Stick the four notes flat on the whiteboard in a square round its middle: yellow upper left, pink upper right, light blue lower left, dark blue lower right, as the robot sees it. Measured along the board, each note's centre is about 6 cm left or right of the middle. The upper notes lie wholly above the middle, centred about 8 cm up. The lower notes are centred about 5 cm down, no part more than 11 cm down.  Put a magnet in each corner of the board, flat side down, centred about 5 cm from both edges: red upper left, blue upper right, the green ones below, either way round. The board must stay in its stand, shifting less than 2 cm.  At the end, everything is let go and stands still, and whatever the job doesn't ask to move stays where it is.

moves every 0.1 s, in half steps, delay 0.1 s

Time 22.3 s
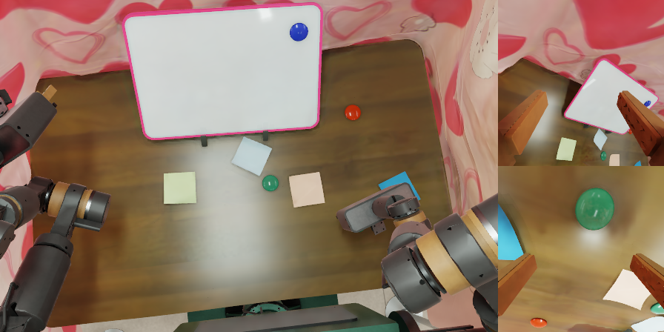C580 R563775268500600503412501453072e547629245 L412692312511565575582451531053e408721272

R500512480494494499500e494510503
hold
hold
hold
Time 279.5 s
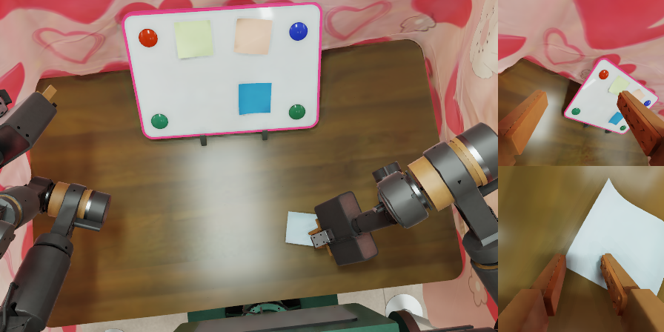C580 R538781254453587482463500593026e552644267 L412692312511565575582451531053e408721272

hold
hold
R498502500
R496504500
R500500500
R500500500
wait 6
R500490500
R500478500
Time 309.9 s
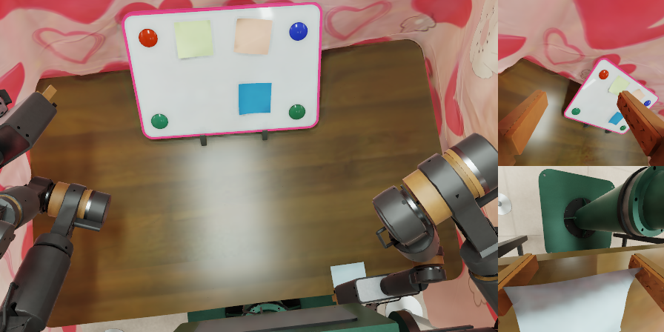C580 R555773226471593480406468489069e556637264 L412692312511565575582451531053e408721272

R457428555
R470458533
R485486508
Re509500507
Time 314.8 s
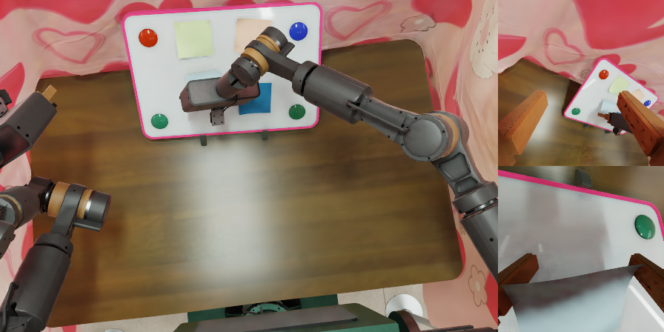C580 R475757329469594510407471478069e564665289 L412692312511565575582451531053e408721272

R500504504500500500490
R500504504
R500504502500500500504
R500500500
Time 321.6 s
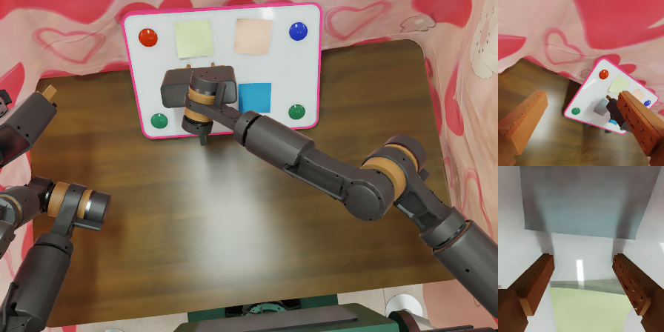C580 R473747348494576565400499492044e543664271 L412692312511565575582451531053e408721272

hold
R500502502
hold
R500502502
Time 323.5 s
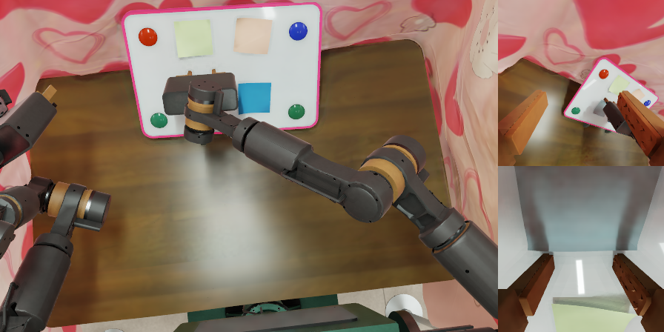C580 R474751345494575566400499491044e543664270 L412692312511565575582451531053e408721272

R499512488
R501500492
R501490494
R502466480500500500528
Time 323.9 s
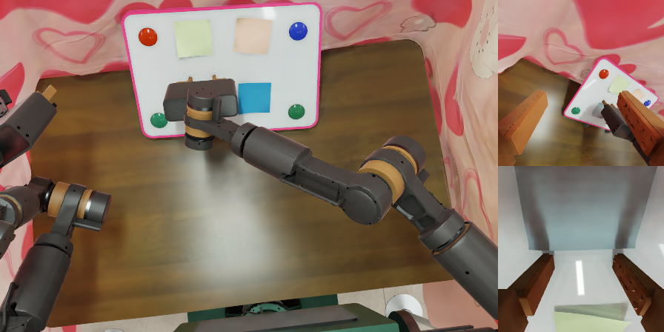C580 R474751343493575566400499491044e543661269 L412692312511565575582451531053e408721272

R504446464500500500528
R503462478502500500519
R500488498502500500507
hold
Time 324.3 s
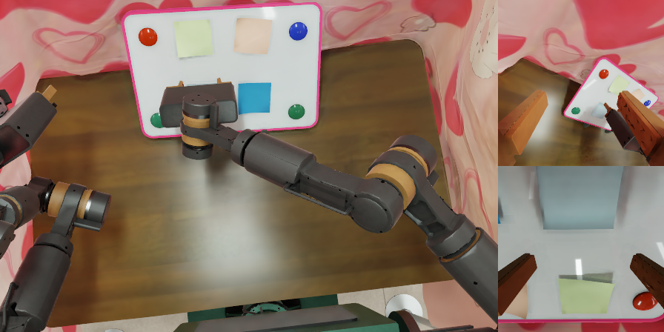C580 R474744338493575566400499491072e544654267 L412692312511565575582451531053e408721272

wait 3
R504502498498502500500e502498500
R519506494496504500500e506490501
R542510489494508499500e512476499
R566514485490516497500e516466498
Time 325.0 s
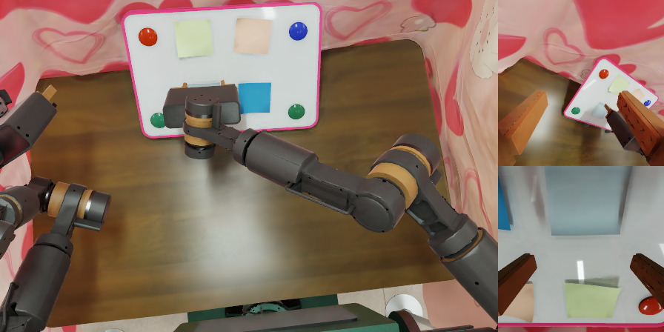C580 R478746336496577563400499494072e545652267 L412692312511565575582451531053e408721272

R591518482486522496500e521458496
R615516479486530498500e527448495
R642512474486538496500e531442490
R659506468484546498500e536436484
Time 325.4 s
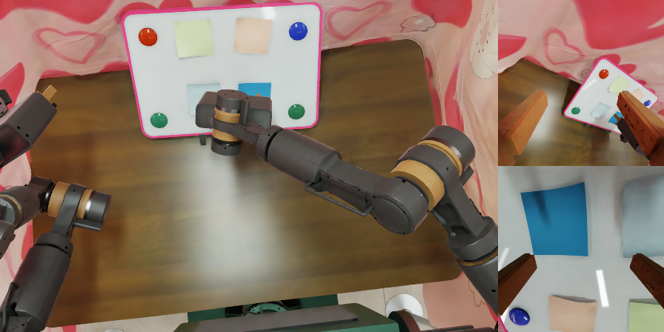C580 R503750330511584553402501517072e550641265 L412692312511565575582451531053e408721272

R674498460484554500500e539432478
R681488452488564503500e541430473
R682478440489570505500e546430467
R674476425491574507500e547432461
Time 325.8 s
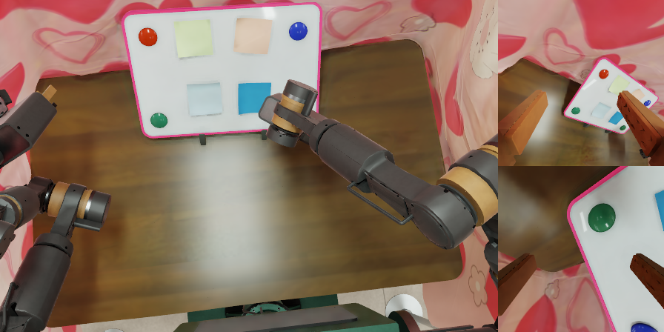C580 R541749319529590533421503561072e559627259 L412692312511565575582451531053e408721272

R659470416493578509500e547434455
R636468407494578513500e548438451
R611468406498578516500e548442449
R589472410500574516500e546450453
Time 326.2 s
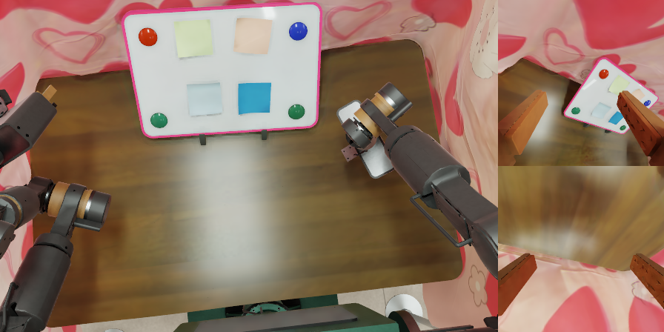C580 R571743299533594510469501595072e569614250 L412692312511565575582451531053e408721272

R566478413498568514500e541458454
R549482425500558514500e535466458
R531486441501546512500e528474463
R519490456499534510500e521482474
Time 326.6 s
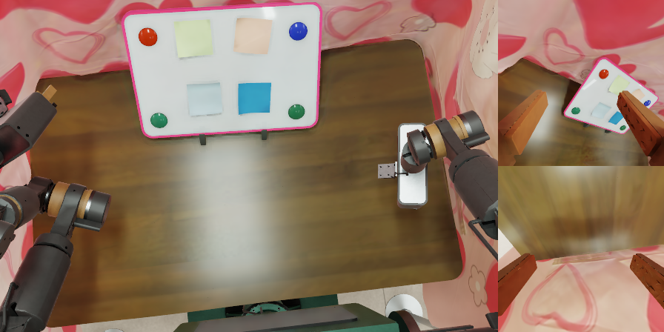C580 R582739282524597496514500599072e576606242 L412692312511565575582451531053e408721272

R509494477501520506500e512490483
R505498493500508502500e505496494
hold
hold
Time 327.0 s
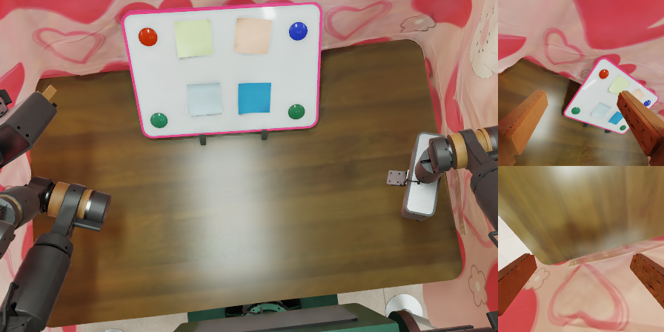C580 R583738279521598495523500597072e579604239 L412692312511565575582451531053e408721272

hold
hold
hold
hold
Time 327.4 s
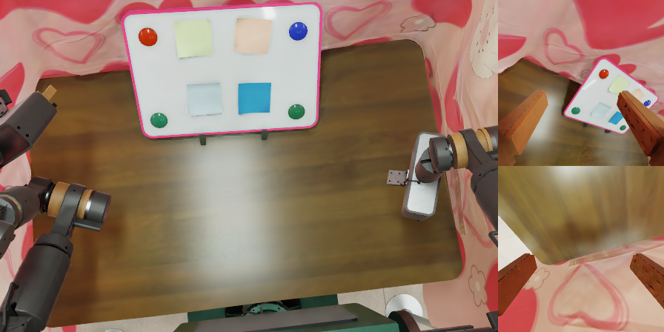C580 R583738279521598495523500597072e579604239 L412692312511565575582451531053e408721272

hold
hold
hold
hold
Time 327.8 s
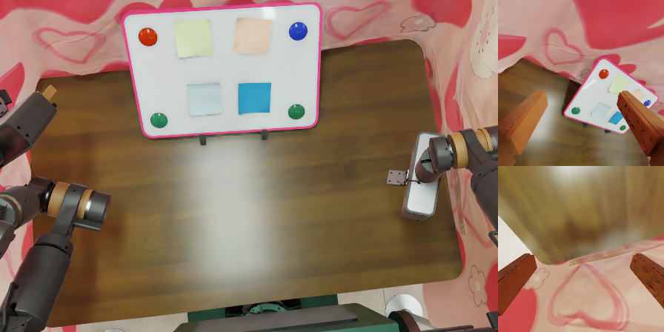C580 R583738279521598495523500597072e579604239 L412692312511565575582451531053e408721272

hold
hold
hold
hold
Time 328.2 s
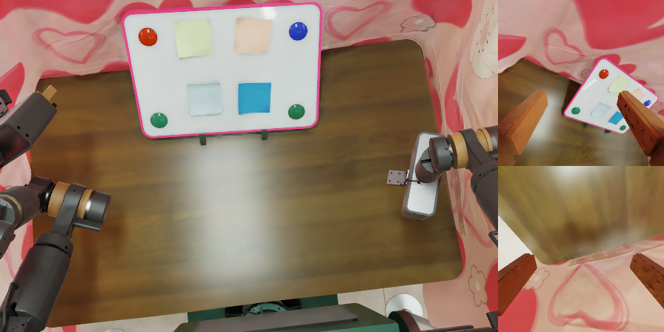C580 R583738279521598495523501597072e579604239 L412692312511565575582451531053e408721272

done
